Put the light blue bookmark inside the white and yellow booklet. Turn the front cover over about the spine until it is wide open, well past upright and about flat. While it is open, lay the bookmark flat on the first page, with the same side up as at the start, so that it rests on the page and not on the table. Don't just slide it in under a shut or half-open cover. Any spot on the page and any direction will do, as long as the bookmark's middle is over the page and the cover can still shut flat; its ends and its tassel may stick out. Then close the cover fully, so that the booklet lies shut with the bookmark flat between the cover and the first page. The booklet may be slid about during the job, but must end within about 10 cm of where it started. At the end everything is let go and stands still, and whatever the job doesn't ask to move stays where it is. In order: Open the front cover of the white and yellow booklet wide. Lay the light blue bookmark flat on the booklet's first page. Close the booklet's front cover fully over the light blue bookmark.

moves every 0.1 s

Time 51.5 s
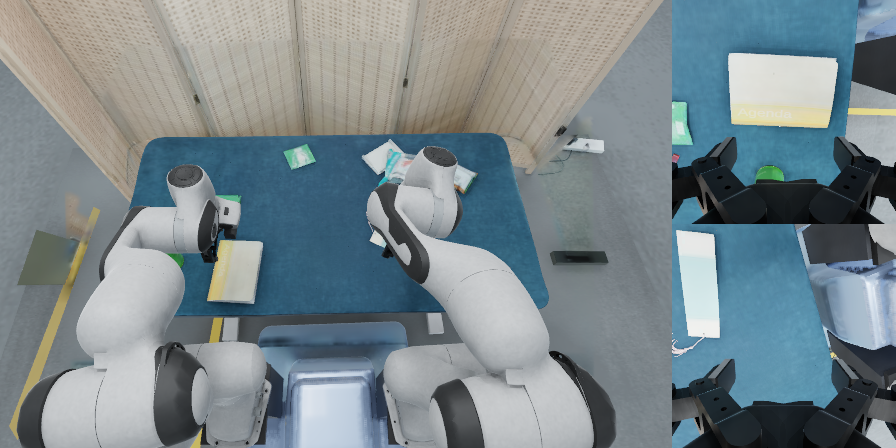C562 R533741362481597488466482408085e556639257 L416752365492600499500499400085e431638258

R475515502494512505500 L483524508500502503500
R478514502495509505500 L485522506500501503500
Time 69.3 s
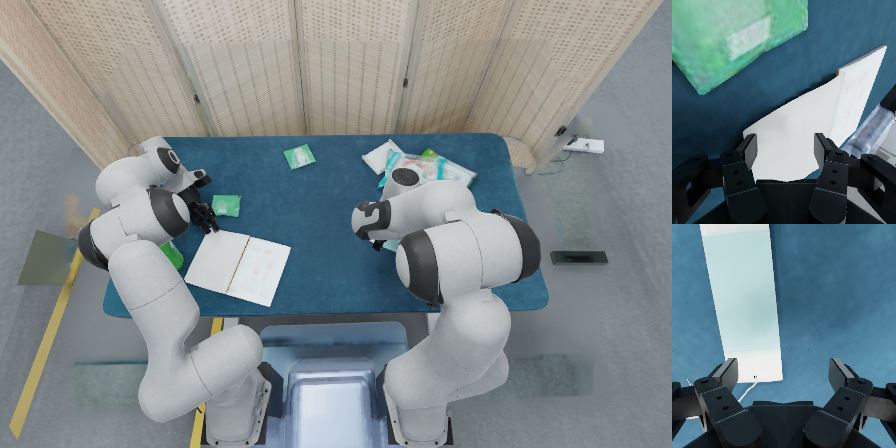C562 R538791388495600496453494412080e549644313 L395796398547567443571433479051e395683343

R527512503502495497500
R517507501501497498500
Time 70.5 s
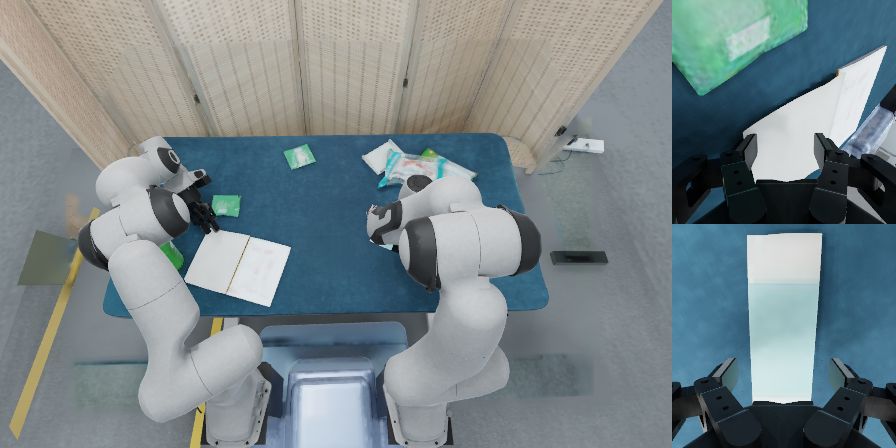C562 R551797391500600499460499408080e551646318 L395796398547567443571433479051e395683343

R503502499
hold
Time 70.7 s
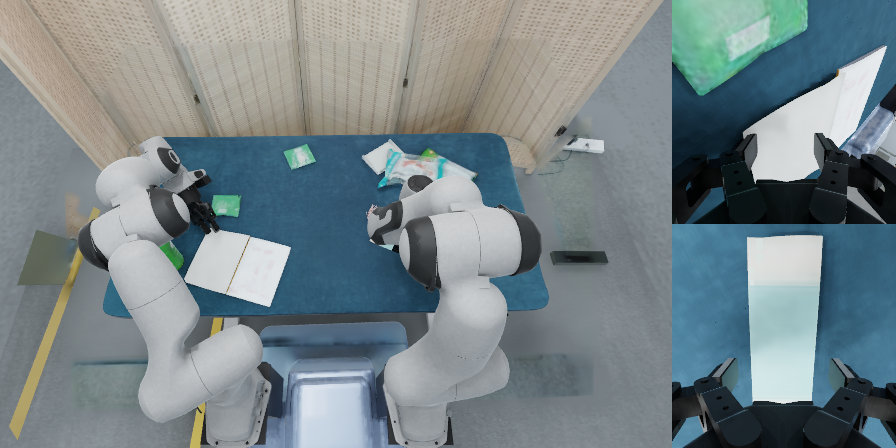C562 R552797390500600499460499408080e551646318 L395796398547567443571433479051e395683343

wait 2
R502504499
R503506499
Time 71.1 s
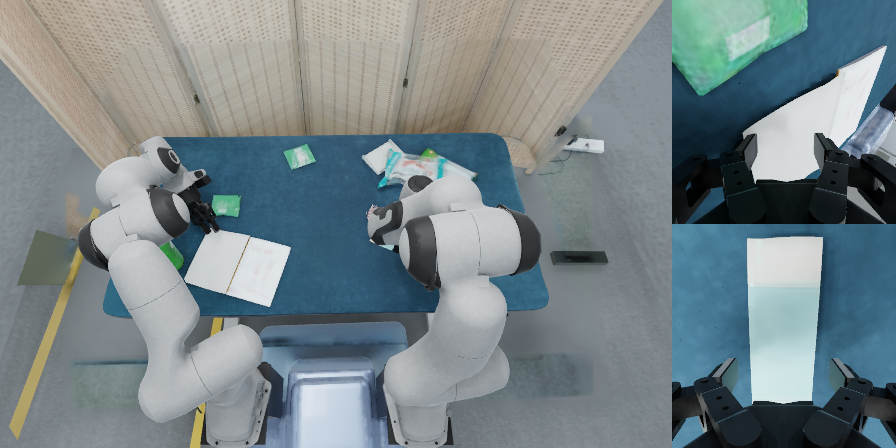C562 R552798390500600499460499408080e551647319 L395796398547567443571433479051e395683343

R503505499
R502504500
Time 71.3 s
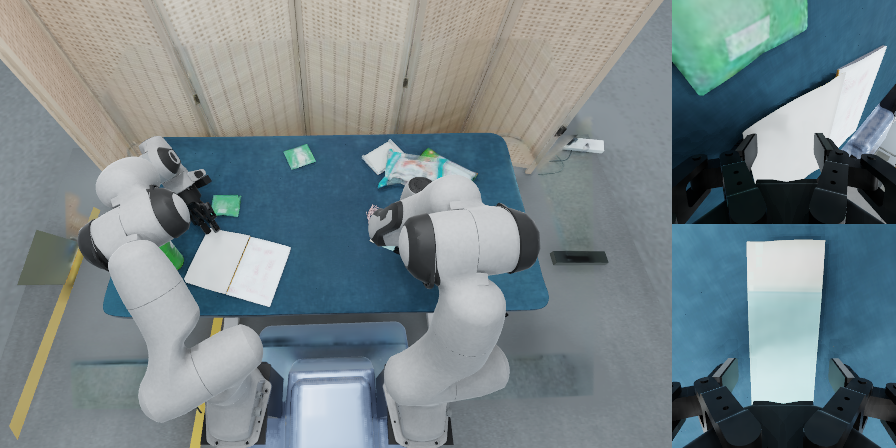C562 R553799390500600499460499408080e552647320 L395796398547567443571433479051e395683343

R502504500
R501505499
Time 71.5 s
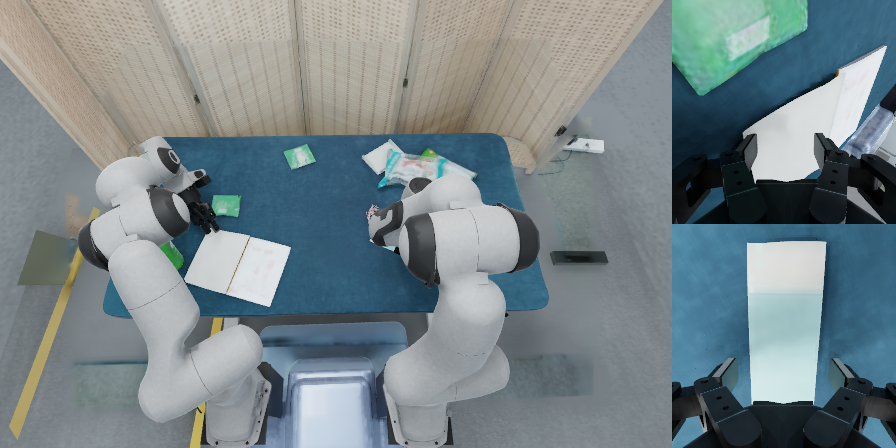C562 R554800390500600499460499408080e552647320 L395796398547567443571433479051e395683343

R502505499500501500500
R501505500
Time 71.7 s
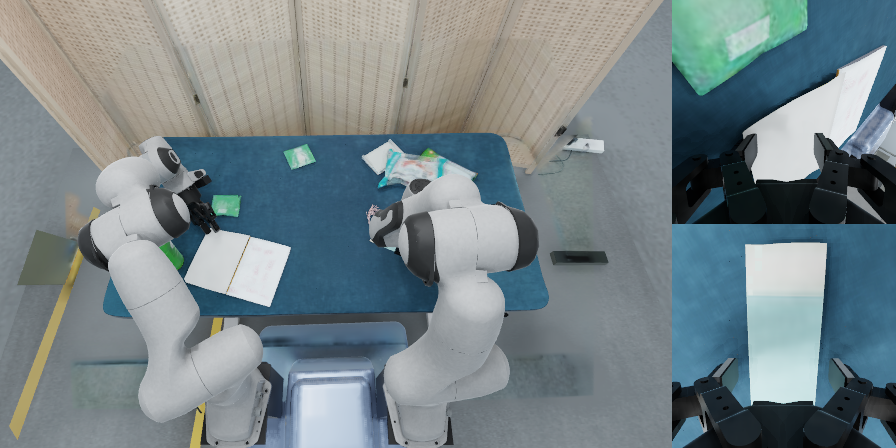C562 R554801390500600499460499409080e552648321 L395796398547567443571433479051e395683343

R501504500
R502505500
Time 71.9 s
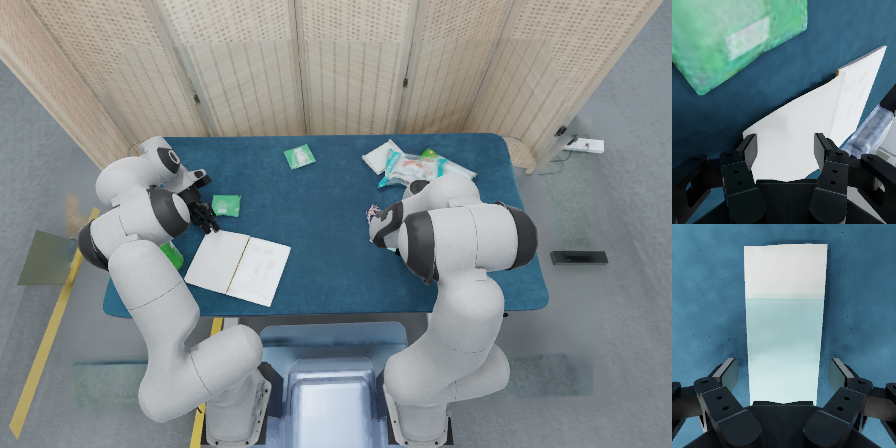C562 R554802390501600499459499409080e552648322 L395796398547567443571433479051e395683343

R503505500501501500500
R502504500
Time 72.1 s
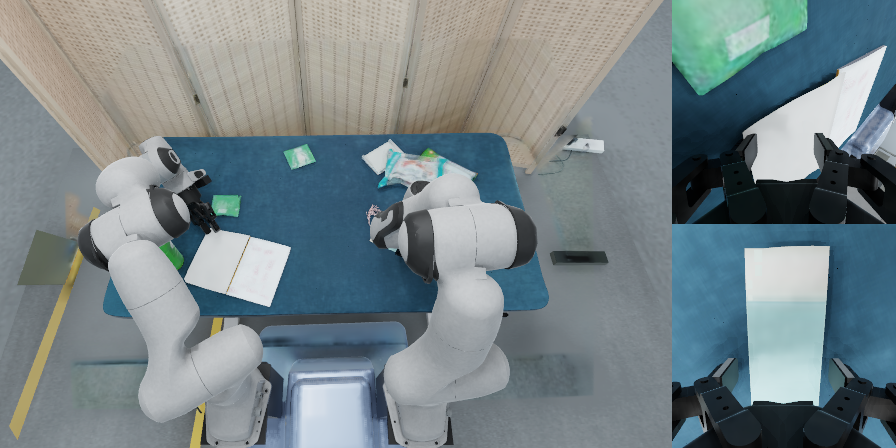C562 R555803390501600500459500409080e552649323 L396796398547567443571433479051e395683343

R500505499
R498505500
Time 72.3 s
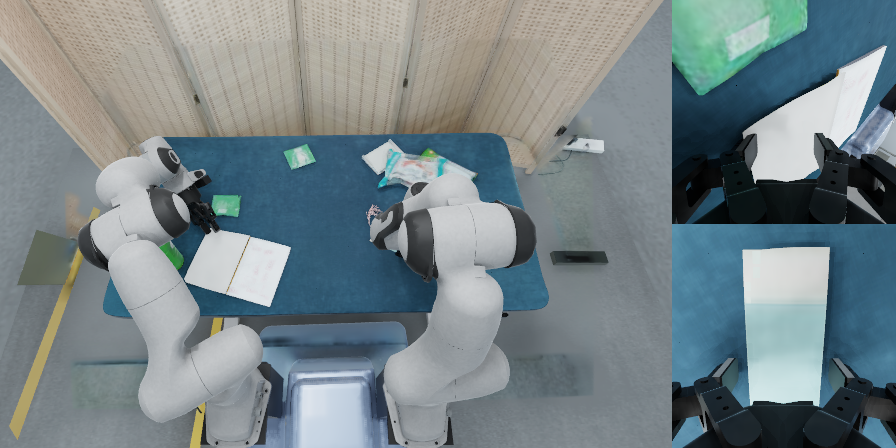C562 R555803389501600500459500409080e552649323 L396796398547567443571433479051e395683343

R499507500
R500508501
